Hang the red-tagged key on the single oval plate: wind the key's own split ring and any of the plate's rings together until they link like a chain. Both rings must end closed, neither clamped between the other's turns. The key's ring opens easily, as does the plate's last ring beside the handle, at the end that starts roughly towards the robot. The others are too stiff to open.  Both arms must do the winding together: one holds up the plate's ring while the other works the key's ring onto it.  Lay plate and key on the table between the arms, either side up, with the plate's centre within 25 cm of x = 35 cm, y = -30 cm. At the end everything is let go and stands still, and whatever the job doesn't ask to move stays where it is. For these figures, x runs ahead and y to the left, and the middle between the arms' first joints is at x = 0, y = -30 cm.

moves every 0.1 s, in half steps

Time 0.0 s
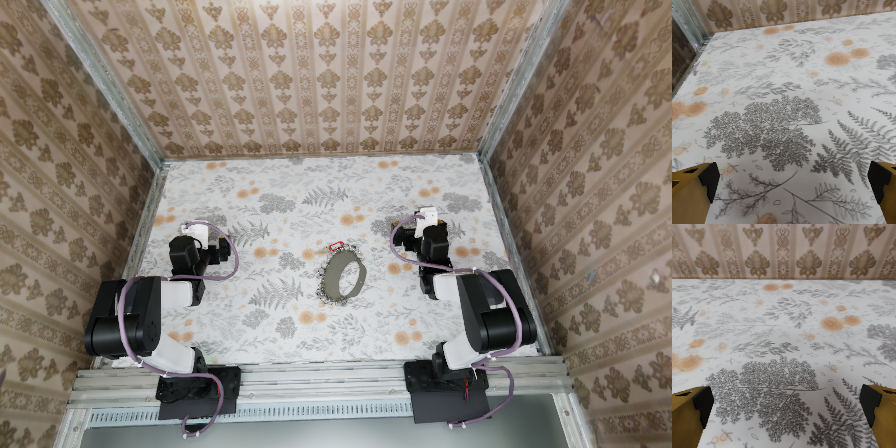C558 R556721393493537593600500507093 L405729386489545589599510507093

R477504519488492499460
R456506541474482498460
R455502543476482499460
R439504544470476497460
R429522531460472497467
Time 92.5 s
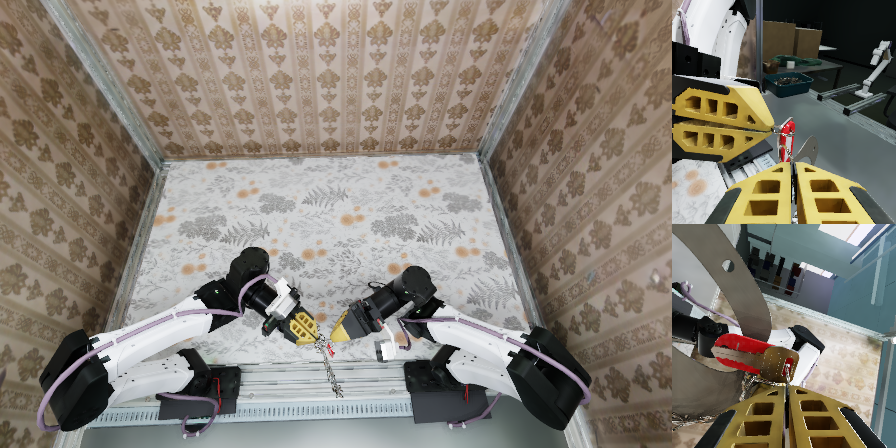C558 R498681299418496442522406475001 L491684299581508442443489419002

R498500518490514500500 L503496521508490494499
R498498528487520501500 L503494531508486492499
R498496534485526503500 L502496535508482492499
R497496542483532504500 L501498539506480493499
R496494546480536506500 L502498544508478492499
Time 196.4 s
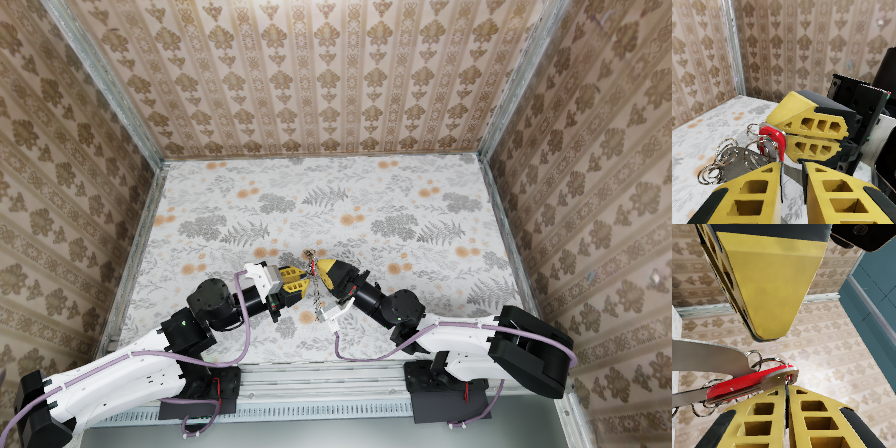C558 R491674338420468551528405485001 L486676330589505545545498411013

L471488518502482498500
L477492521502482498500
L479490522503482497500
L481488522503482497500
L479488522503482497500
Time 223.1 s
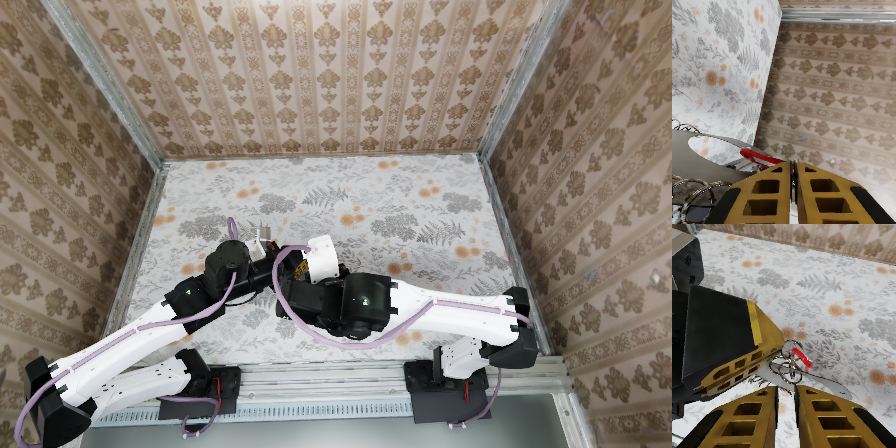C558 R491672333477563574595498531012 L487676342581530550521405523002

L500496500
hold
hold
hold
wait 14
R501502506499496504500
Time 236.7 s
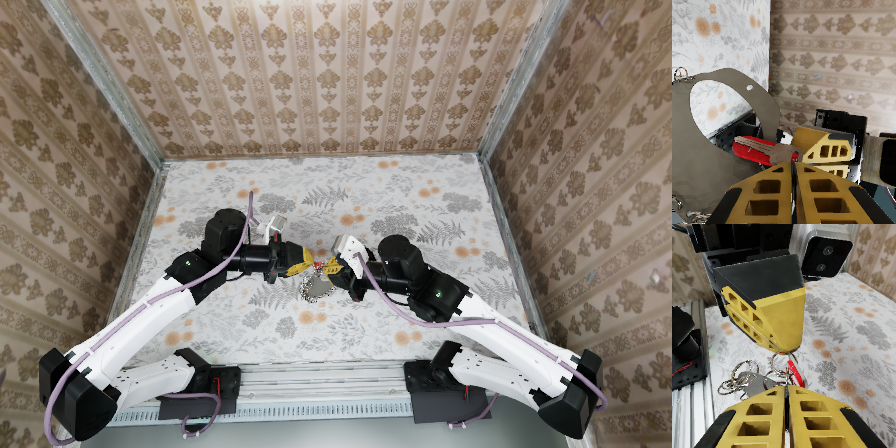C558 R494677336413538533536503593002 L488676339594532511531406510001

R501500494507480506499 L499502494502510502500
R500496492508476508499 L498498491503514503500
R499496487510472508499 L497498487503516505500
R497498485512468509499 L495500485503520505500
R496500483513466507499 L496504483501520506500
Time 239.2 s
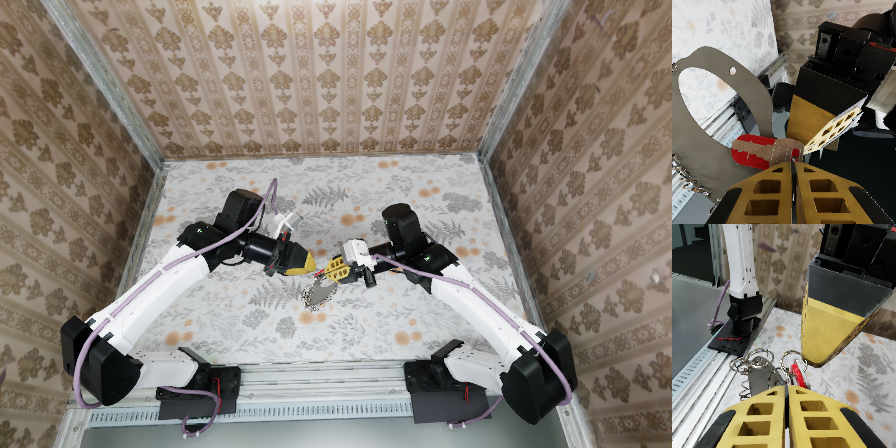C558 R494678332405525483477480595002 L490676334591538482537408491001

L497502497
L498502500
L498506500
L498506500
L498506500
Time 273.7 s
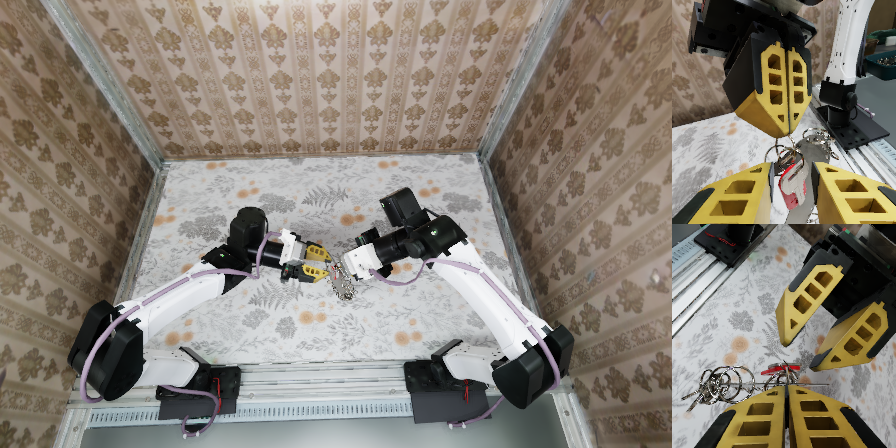C558 R503681338422562498460453579002 L497682338597515483481513403024

L511508507484484507500
L512508503489488504500
L512506503495490503500
L512506501498492502500
L512506501498492500500
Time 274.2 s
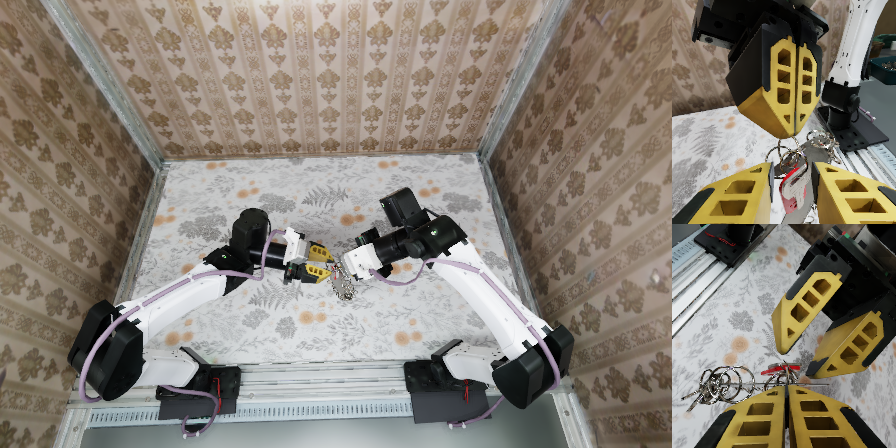C558 R503681338422562498460453579002 L499683339598517486484507401024

L514506501498492500500
L514506503500492500500
L514508503500494500500
L509508504500494500500
L507506504500494500500
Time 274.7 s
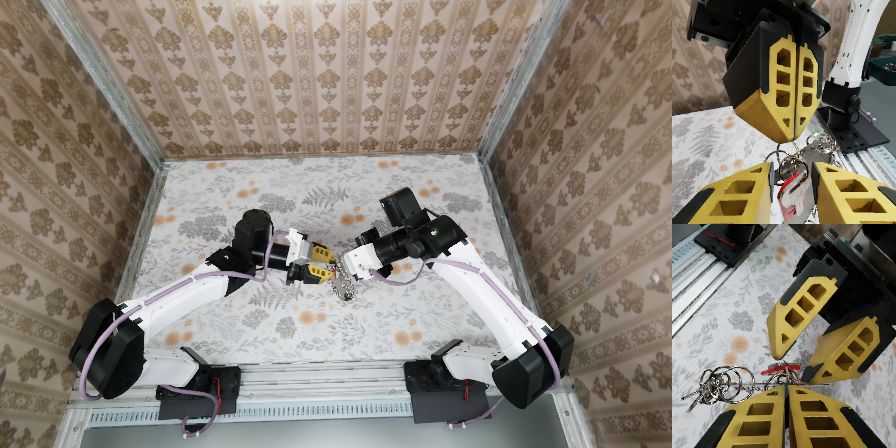C558 R503681338422562498460453579002 L500683338598517486485506401024

L507504504500494500500
L507502504500494500500
L505504503
L503504503
L500506502
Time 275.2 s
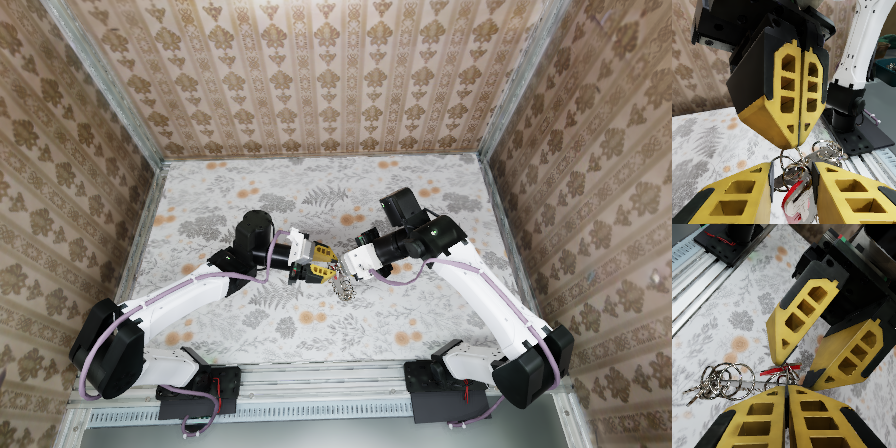C558 R503681338422563498460453579002 L501683339598516488487507401024

L500506500
L498508500
L498506500
L498504500
hold
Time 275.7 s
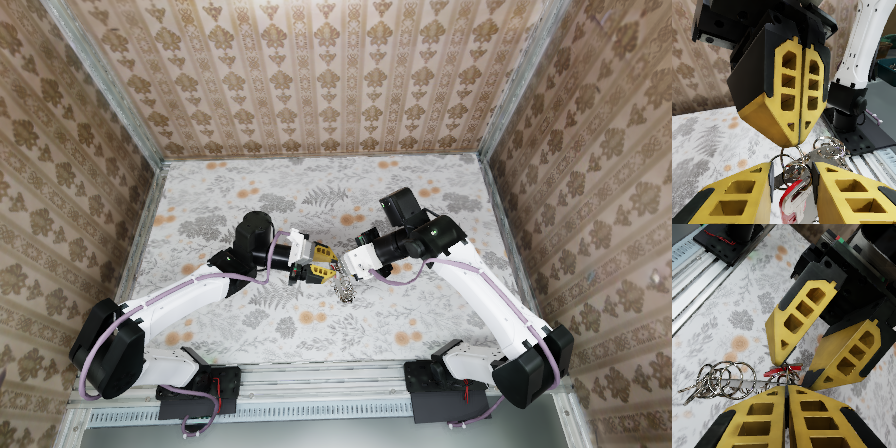C558 R503681338422563498460453579002 L501683339598516489487507401024

hold
hold
hold
hold
hold
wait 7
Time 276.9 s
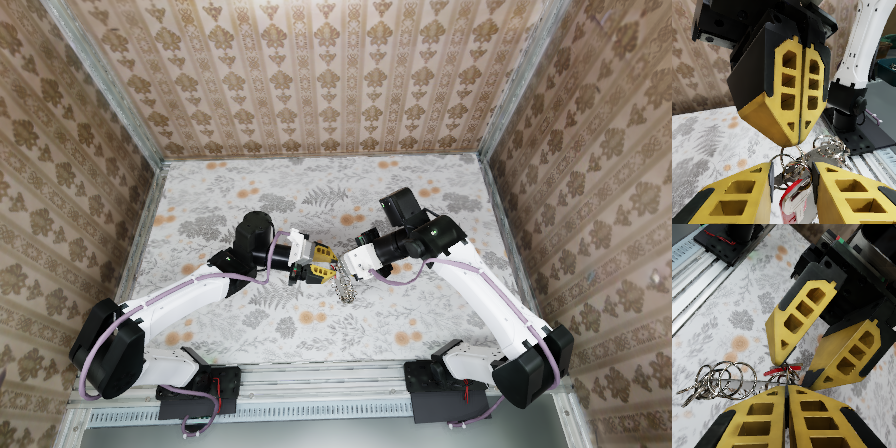C558 R503681338422563498460453579002 L501683339598517489487507401024

hold
hold
hold
hold
hold
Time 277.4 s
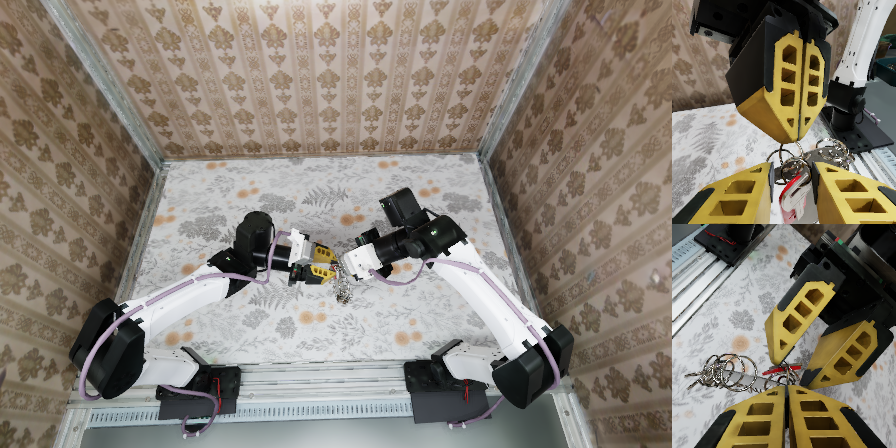C558 R504681338422563498460454579002 L501684339598517488487505401024

hold
L502496500
L502496498
L502496500
L500496500
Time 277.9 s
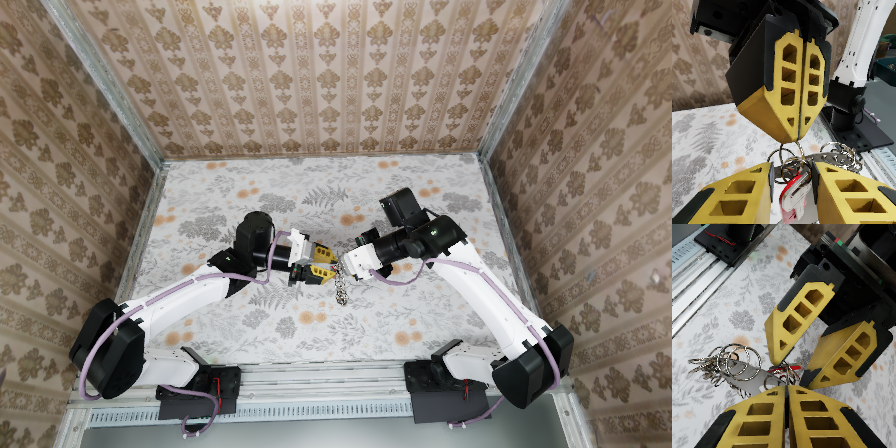C558 R503681338422563498460454579002 L501684339598518488487505401024

L500496500
L500496500
hold
hold
hold
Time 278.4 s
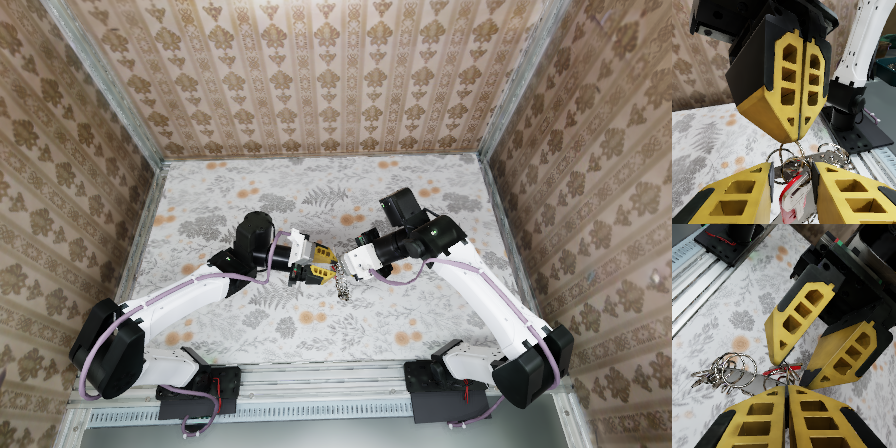C558 R503681338422563498460454579002 L501684339598517488487505401024

hold
hold
hold
hold
hold
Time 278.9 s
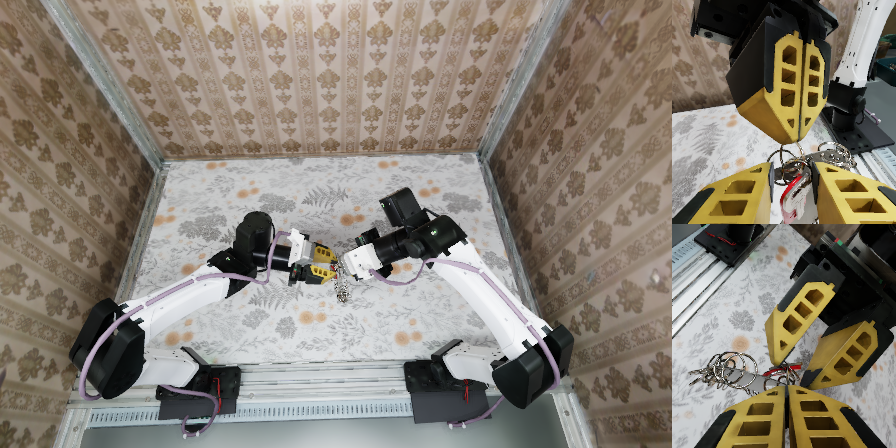C558 R503681338422563498460454579002 L501684339598517488487506401024

hold
hold
hold
hold
hold
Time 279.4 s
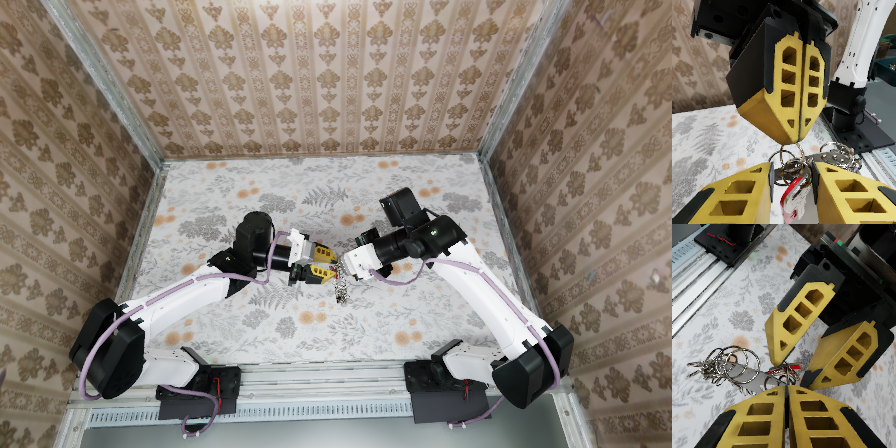C558 R503681338422563498460454579002 L501684339598517488487506401024

hold
hold
hold
hold
hold
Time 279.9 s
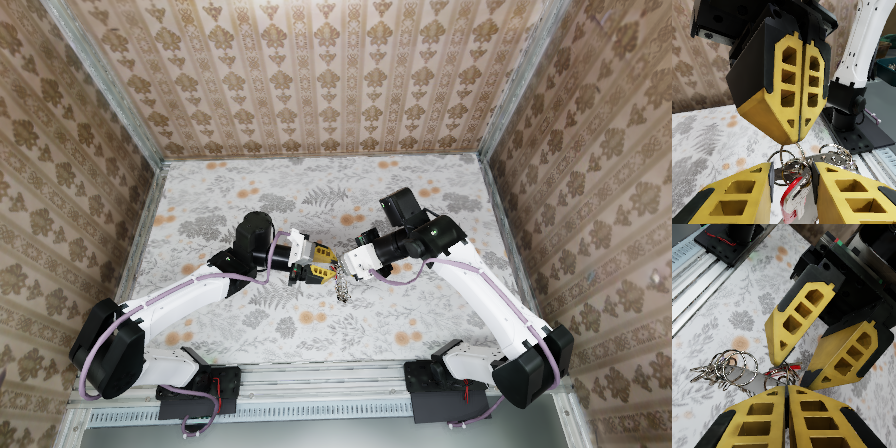C558 R503681338422563498460454579002 L501684339598517488487506401024

hold
hold
hold
hold
hold
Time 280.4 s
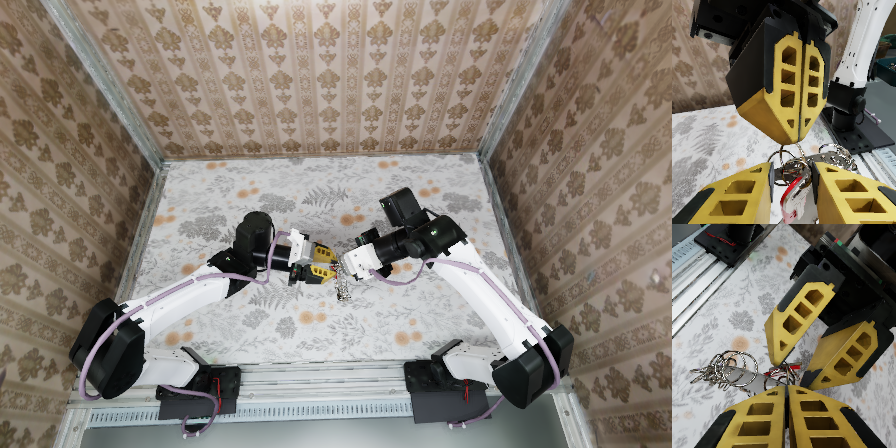C558 R503681338422563498460453579002 L501684339598517488487506401024

hold
hold
hold
hold
hold
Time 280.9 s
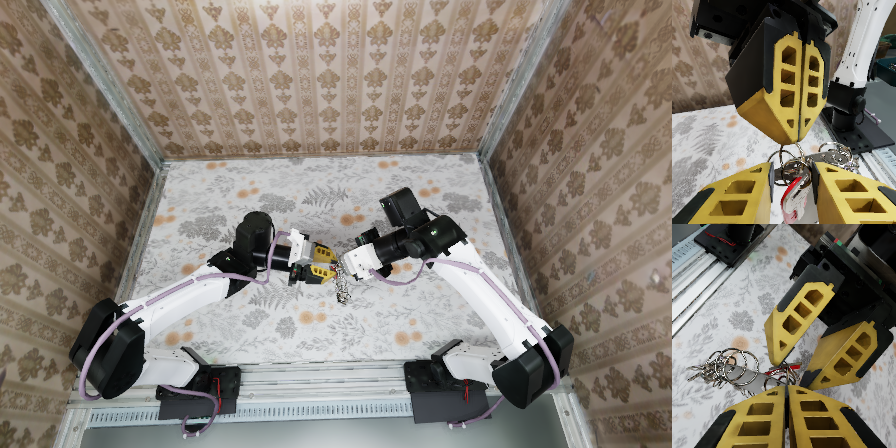C558 R503681338422563498460453579002 L501684339598517488487506401024

hold
hold
hold
hold
hold
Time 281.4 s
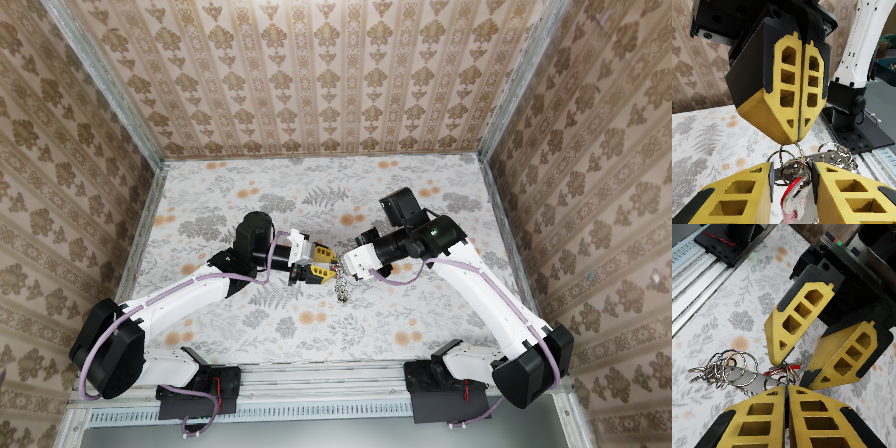C558 R503681338422563498460453579002 L501684339598517488487506401024

hold
hold
hold
hold
hold
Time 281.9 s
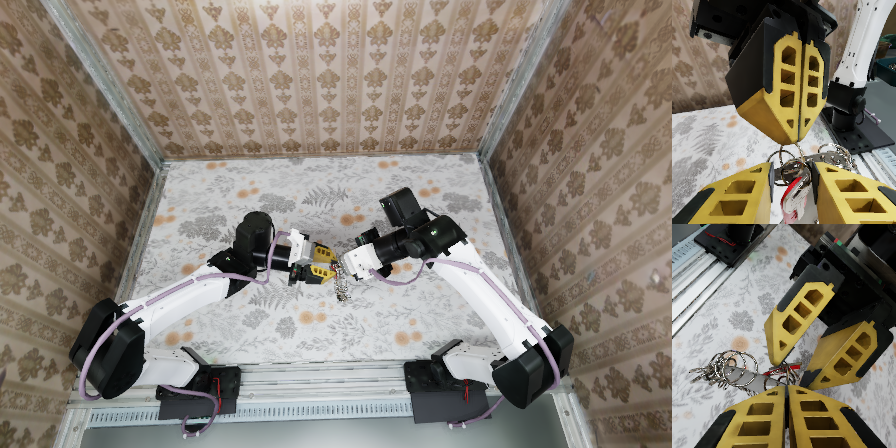C558 R503681338422563498460453579002 L501684339598517488487506401024

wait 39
L502500498
hold
L502502498
L503502497
L503502497
hold
L502502498500498500495
L502502498500498500495
L500502500500498500492
L500502500500498500492
L502502500500498500492
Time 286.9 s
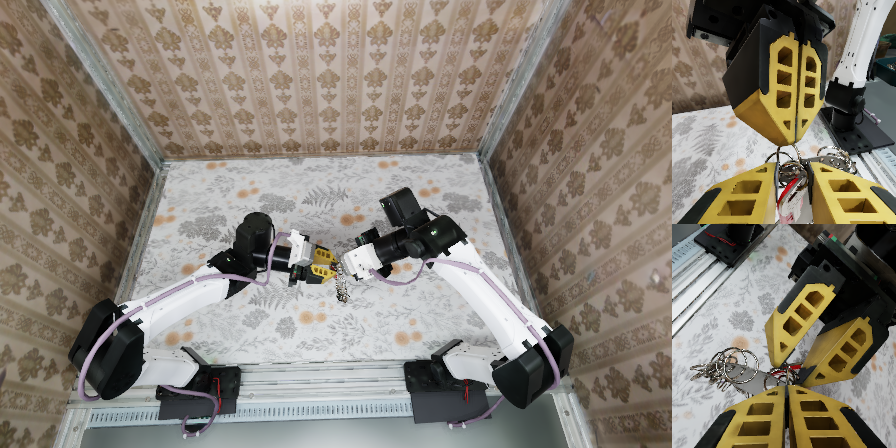C558 R503681338422563498460453579002 L501684338598517488487506401018

L502502500500498500495
L502500500500500500506
hold
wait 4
R500500500500502500499 L500502500500498500500
R500500500498504502499 L500500500502496498500
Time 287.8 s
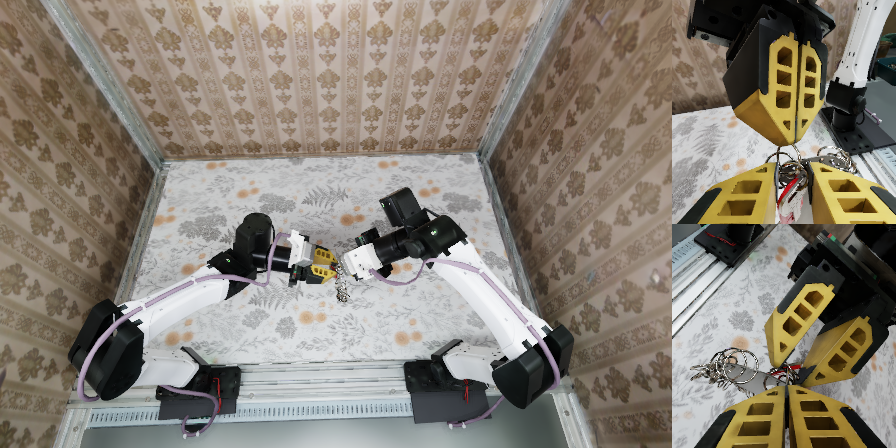C558 R503681338422563498460453579002 L501684338598517489487507401018

R500500500 L500502500504496499500
R500498498494506501499 L500500500506494499500
R500496500493508503499 L500498502506494499500
R500496500491508502499 L498498502509492498500
R500498500491508504499 L498498502509492498500
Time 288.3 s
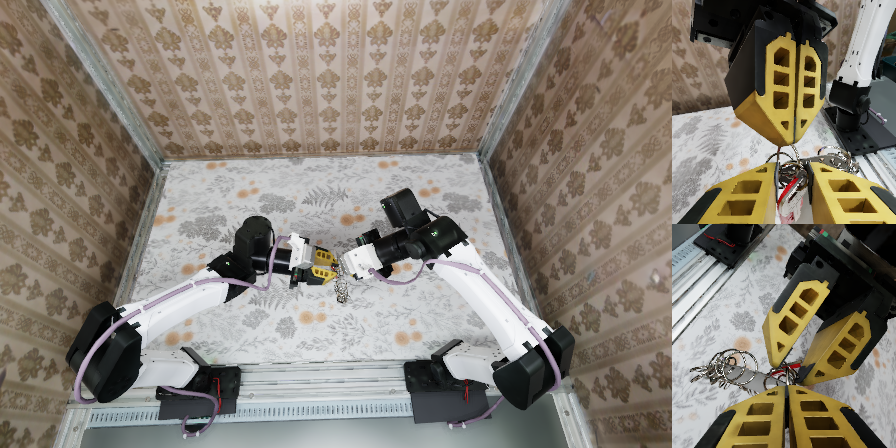C558 R504682338422563498462455581002 L501684338598517491490509401018

R500498502491510504499 L497500503511490498500
R500498500491510504499 L497500503511490498500
R500496502491510504499 L497496505513490499500
R497496503491512504499 L495496505513488497500
R497496503491512504499 L494496507513488497500
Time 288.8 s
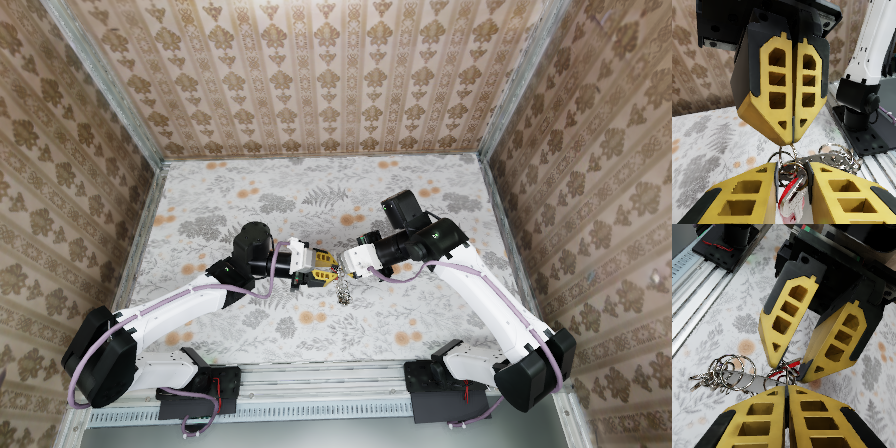C558 R504682337422562498466460585002 L501684337599517497495513401018

R497496503491512504499 L495498505515488497500
R497496503491510504499 L495496505513490499500
R497496503491510504499 L497496505515490499500
R497496503491510504499 L497496505515490497500
R497498503493510505499 L497498505515490497500
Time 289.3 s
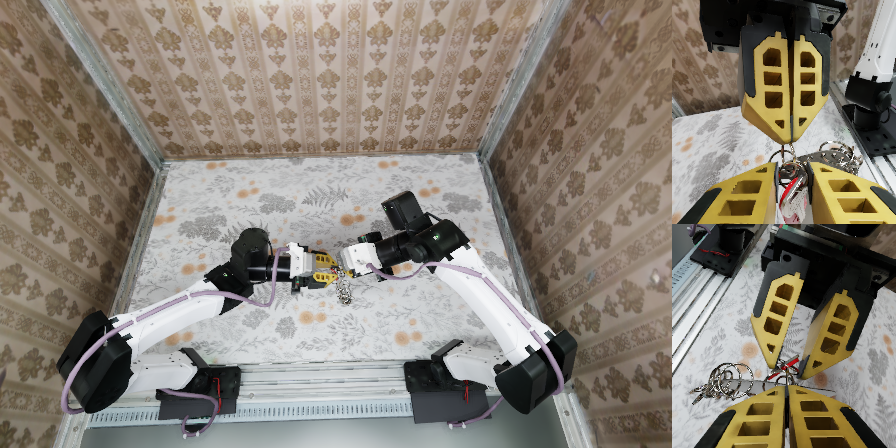C558 R504682337422562499471465589002 L501685337599516503501517401018

R497496503493510505499 L494496507515490497500
R497494503495510505499 L494494507515492497500
R497494503495510503499 L494494507515492497500
R497496503495508503499 L497496505515492499500
R497498503495508503499 L497496505515492499500
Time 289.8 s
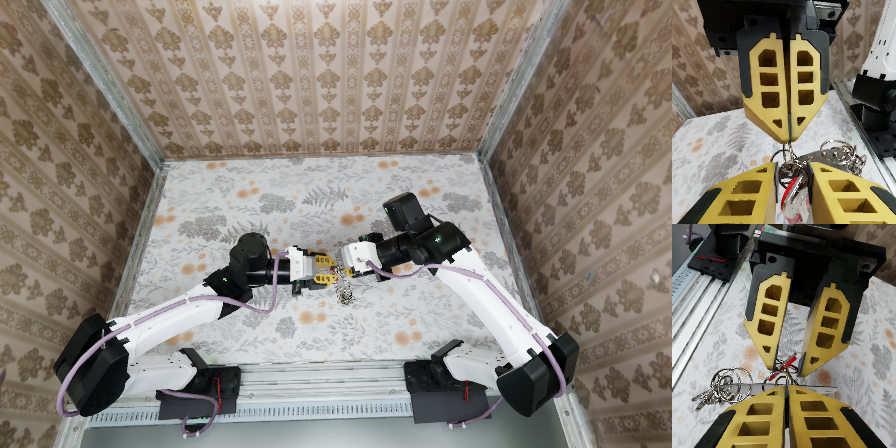C558 R504682337421561500475469592002 L501684337599515508504521402018

R499498506498508502499 L494498507513492499500
R497498505498506502499 L494498507511494498500
R497496505 L494496507510496500500
R499496506 L496496507508496500500
R499496506 L496498507508496500500
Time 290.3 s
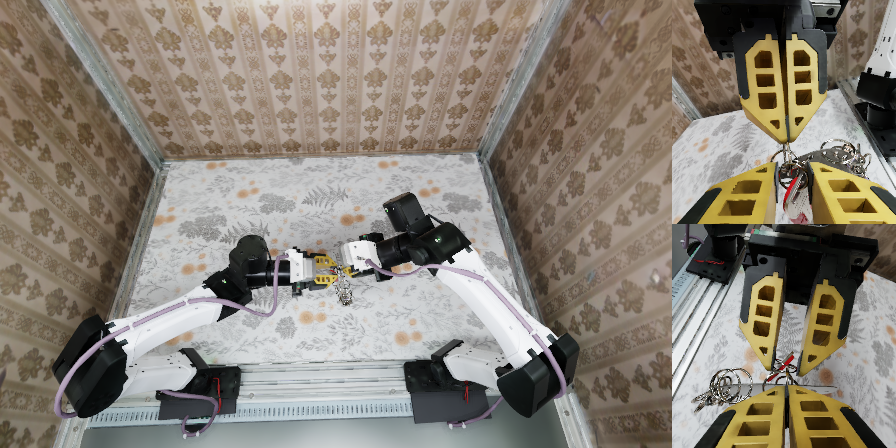C558 R504682337421561501478471593002 L501684337598515510506524403018

R499498504 L496498507506498499500
L497498505
L497500503
hold
hold
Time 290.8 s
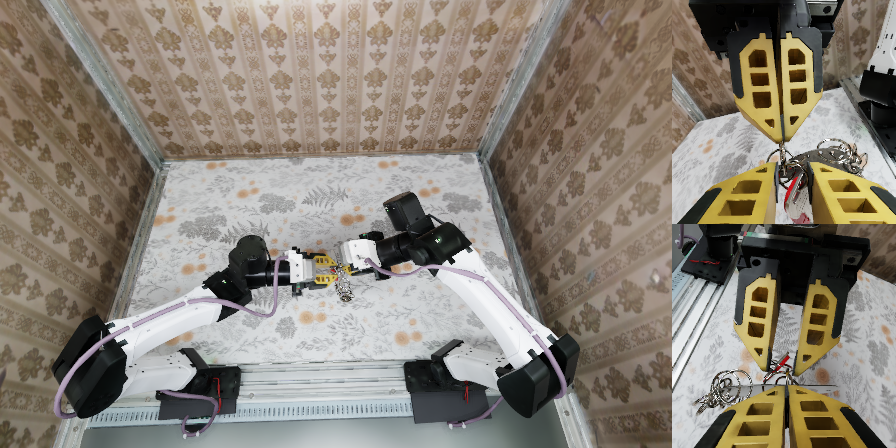C558 R504681338420561502479469593002 L501684337598515511506527404018

hold
hold
hold
hold
hold
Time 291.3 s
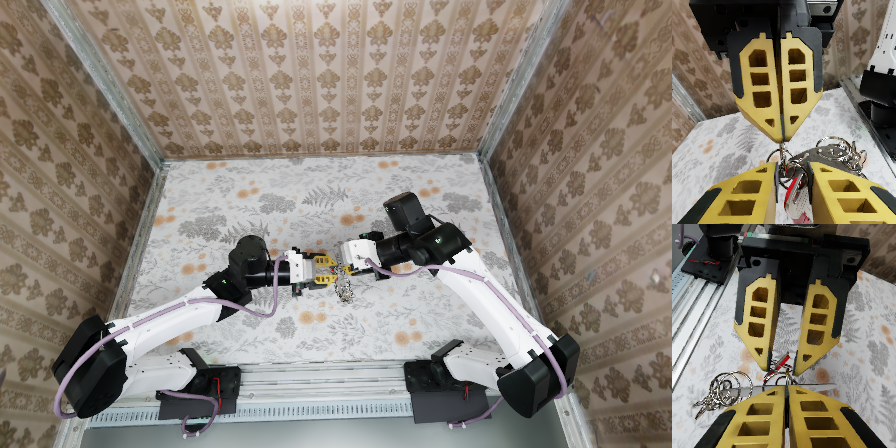C558 R504681338420561502479469593002 L501684337598514511506527404018

hold
hold
hold
hold
hold
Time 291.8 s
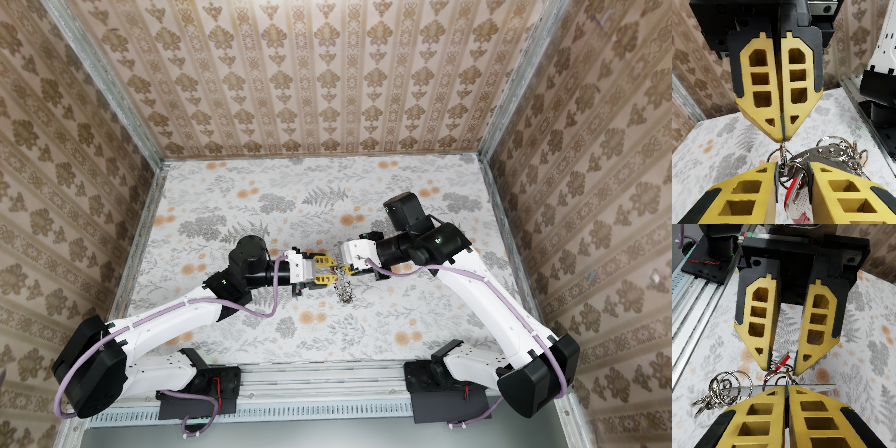C558 R504681338420561502479469593002 L501684337598515511506527404018

hold
hold
hold
hold
hold
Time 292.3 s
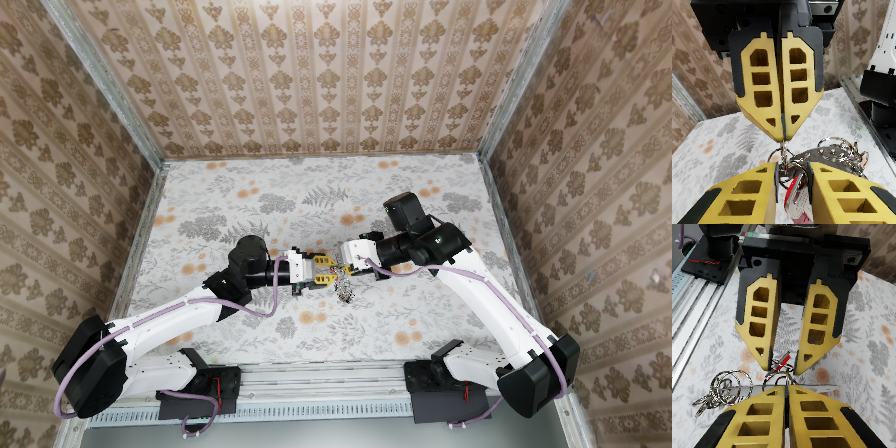C558 R504681338420561502479469593002 L501684338598514511507527404018

hold
hold
hold
hold
hold
hold
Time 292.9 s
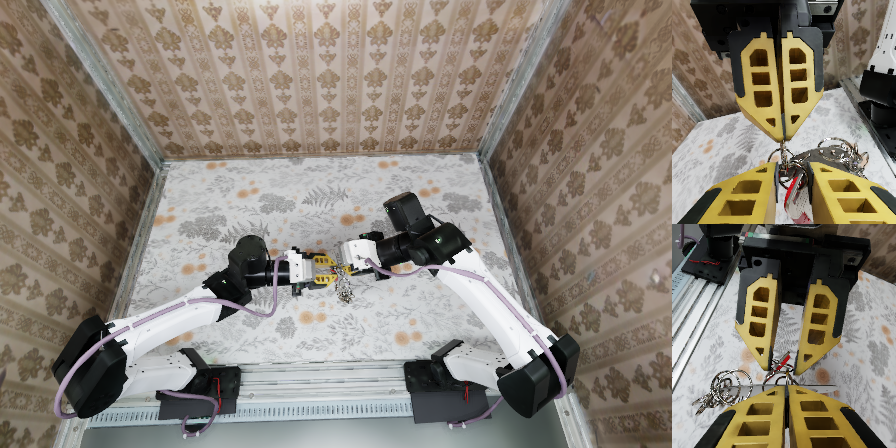C558 R504681338420561502479469593002 L501684337598514511506527404018

hold
hold
hold
hold
hold
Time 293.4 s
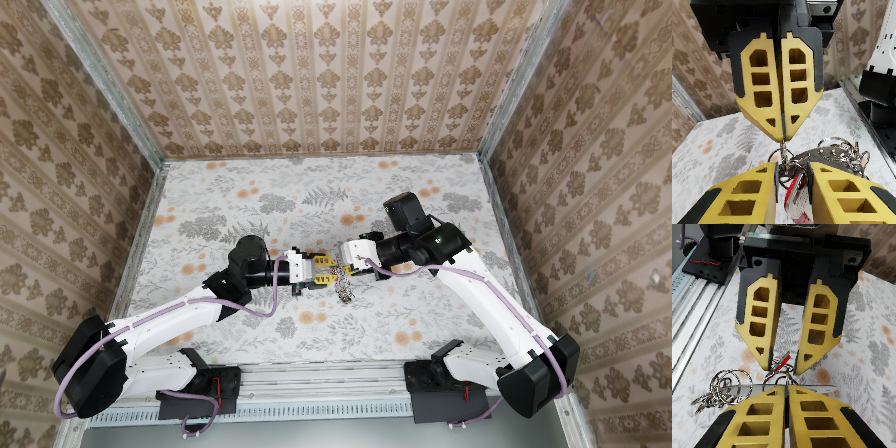C558 R504681338420561502479470593002 L501684337598514510506527404018

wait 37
L500498500502500500500
R500500502498500502499 L500498498504500499500
R500500502496500501499
R500500502493500503499 L500498498508500500500
R500500500491498502499 L501498496511500498500
R498500500489498502499 L501498496511500498500
R498500500489498504499 L500498498513498499500
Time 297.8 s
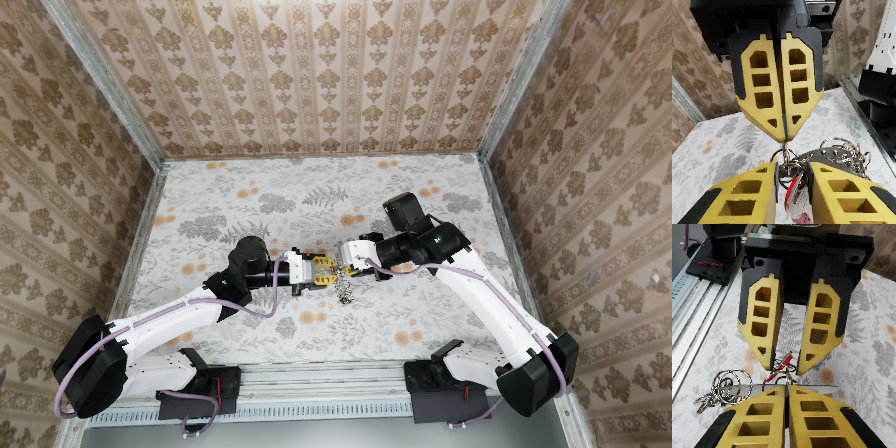C558 R504682337421561500478471593002 L501685337598514510506527404018

R498496502489498504499 L500494498515498497500
R500494502489498504499 L500492500515498497500
R497492503491500504499 L500490500515498497500
R499490506493500505499 L500488500515498497500
R499488506 L500488500513498497500
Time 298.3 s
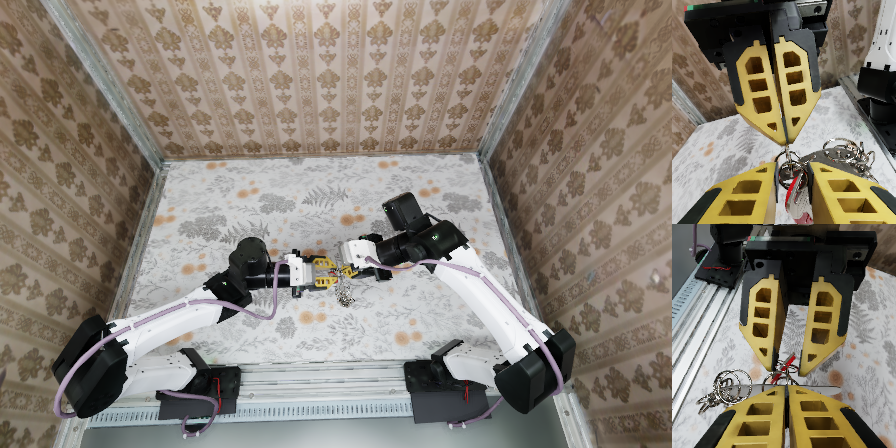C558 R504683337420560496478477595002 L501685337598514510505530405018

R498488508 L500488500511498496500
R498488508 L500490500509498496500
R499490506 L500492500507500497500
R497492503 L498494498
R498496502 L498496498
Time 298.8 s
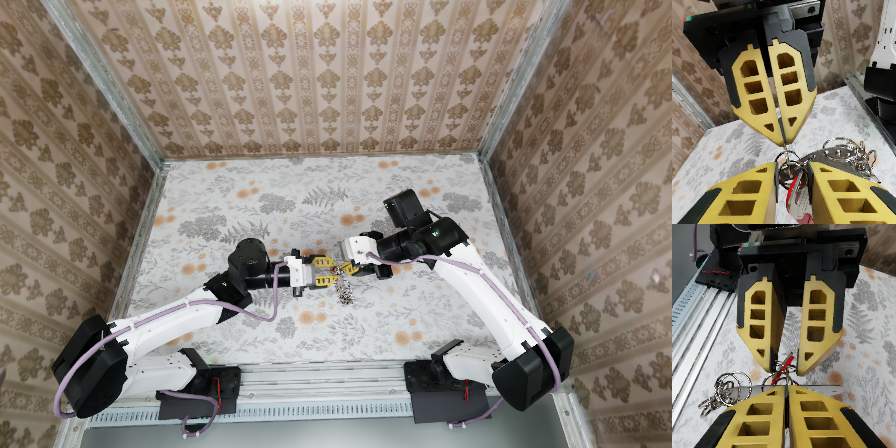C558 R504682337420559496478478595002 L501684337599512512507535406018

hold
hold
hold
hold
hold
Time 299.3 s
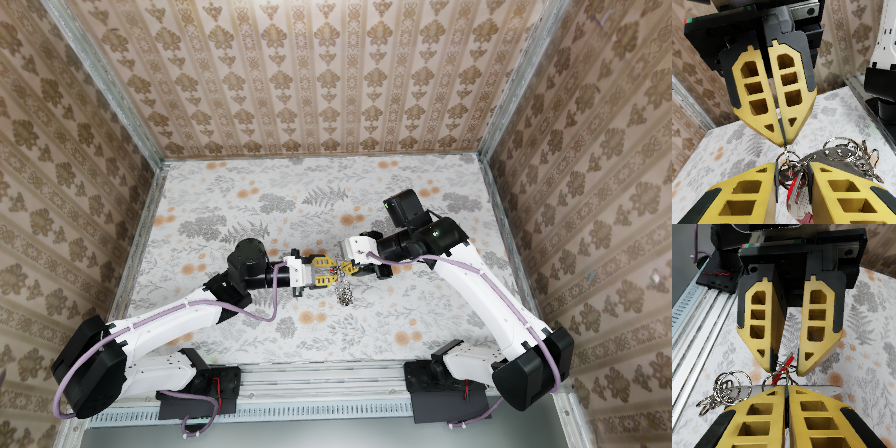C558 R504681337420559495478478595002 L501684337599512512507535407018

hold
hold
hold
hold
hold
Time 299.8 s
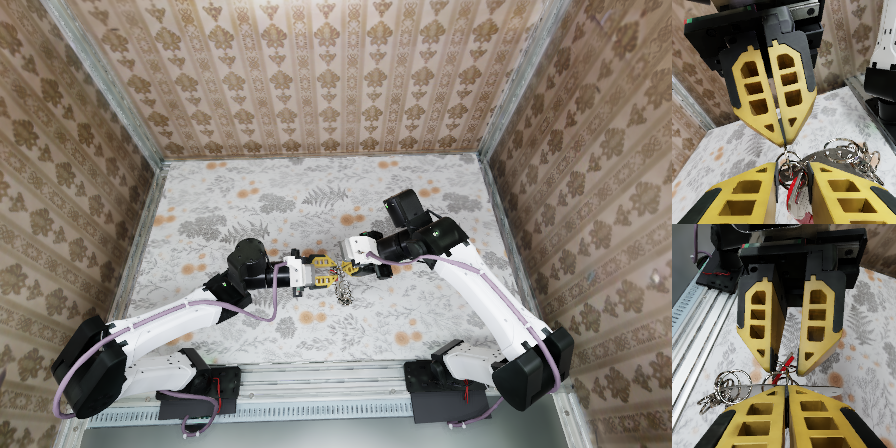C558 R504681337420559495478478595002 L501684337599512512507535407018

hold
hold
hold
hold
hold
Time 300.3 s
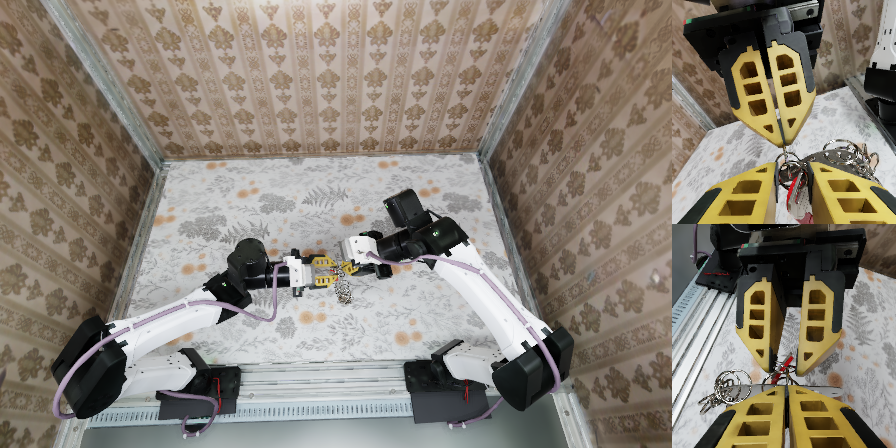C558 R504681337419559495478478595002 L501684337599512512507535407018

hold
hold
hold
hold
hold
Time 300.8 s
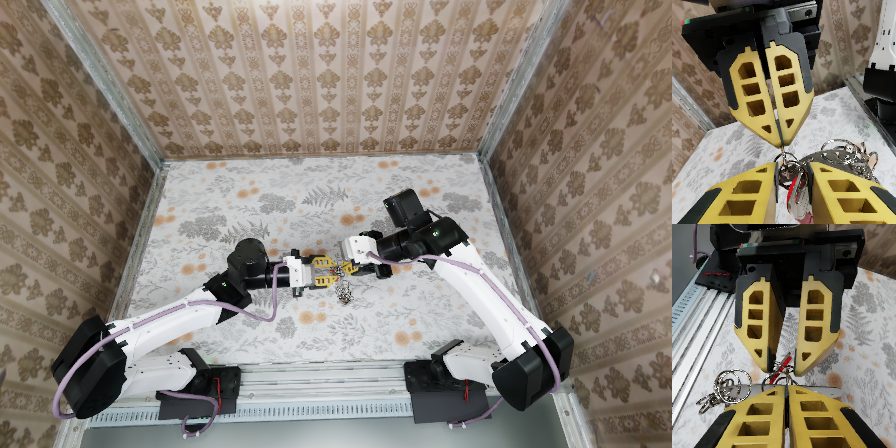C558 R504681338419559496478478595002 L501684337599512511507535407018

hold
hold
hold
hold
hold
hold
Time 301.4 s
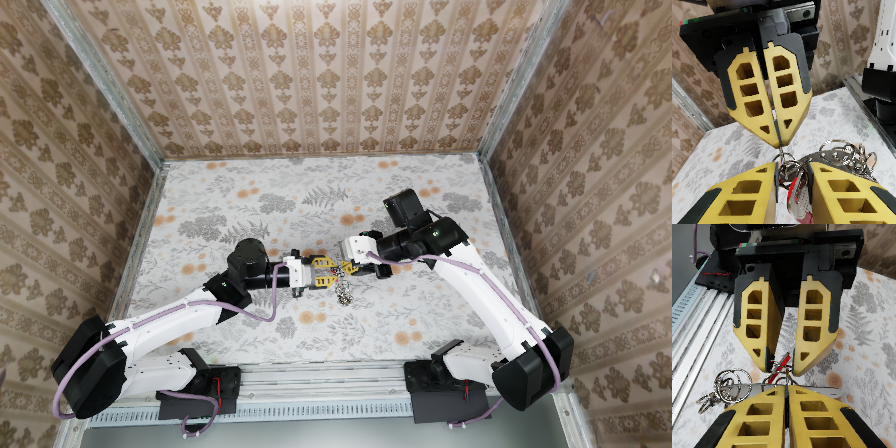C558 R504681338419559496478477595002 L501684337599512511506535407018

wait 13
L500502498
hold
L500502498
L501502496
L501502494
L501504494
L500504492
L499504494
L499504494
L499504494
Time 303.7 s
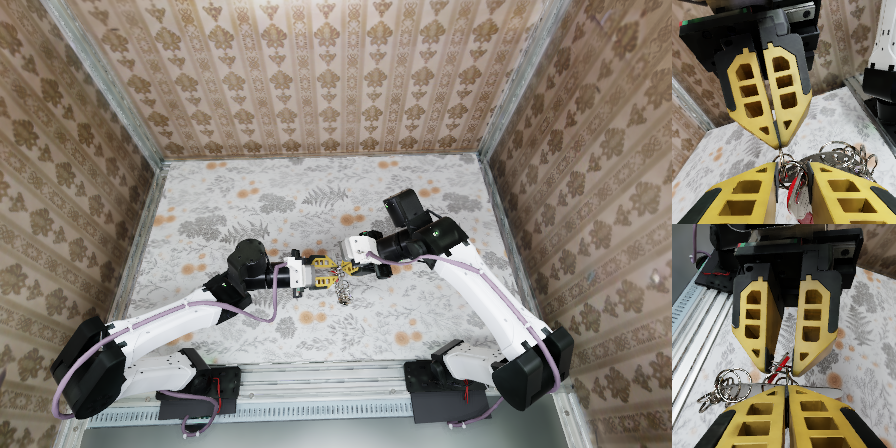C558 R504681338419559496478477595002 L501684337599512512507535407018

L499504494
L499504494
L499504494
L499504494
L502502492
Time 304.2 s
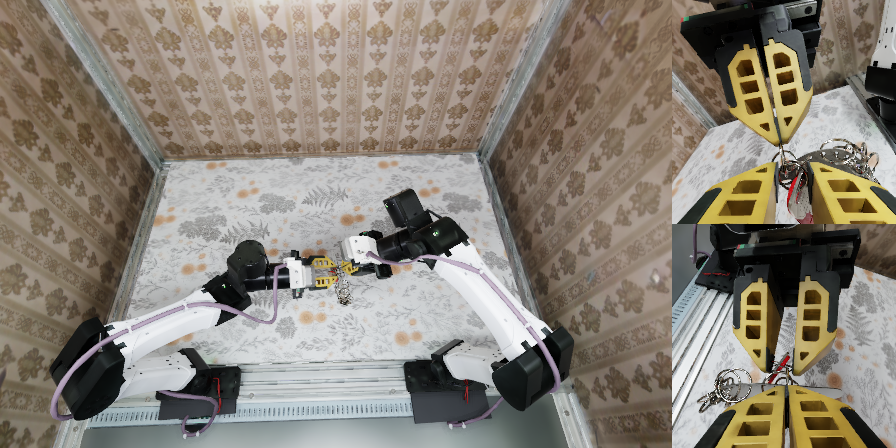C558 R504681338419559495478477595002 L501684337598512513508535407018

L502502492
L502500492
L501500494
L501500494
L501500494
L501498494
L501498494
L501498494
L501498496
L501498496
L501498496
L501498496
L501498496
L501498496
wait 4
L500500498
L501500496
L501500496
L501500496
L501500494
L501500494
L501500494
L501500496
L501500496
L501500496
L501500496
L501500496
L501500496
hold
hold
L502502498
R499498504
hold
R499498504 L504502499
L504502499
R499498504 L504502501
R499498504 L506504501
R499498504 L506504501
R499498504 L504504501
R501498504 L504504501
R499498504 L504504501
R499498504 L504504501
R499498504 L504504501
R501498504 L504504501
R499498504 L504504501
R499498504 L503506503
R501498504 L503504503
R499498504 L503506503
R499498504 L503506503
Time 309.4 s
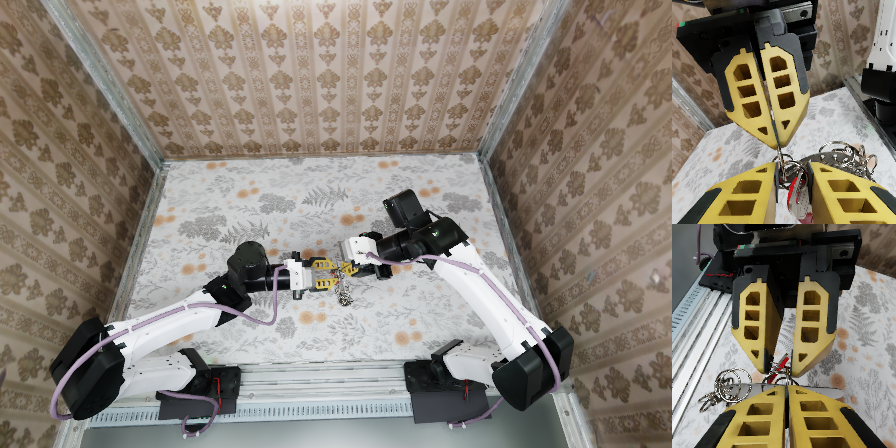C558 R504682337419559494478479595001 L501684336599512512507535407018

R499498504 L503506503
R499498504 L503506503
R499496504 L502504502
R499496504 L502504500
R500496502 L502504500
R499496504 L502504500
R500496502
R500496502
R500496502
R500496502
R500496502
R500496502
R498496502
R500496502
R500496502
R498496502
R498496502
R500496502
R500496502
R500496502 L500504502
R498496502 L502504502
R498496502 L501504504
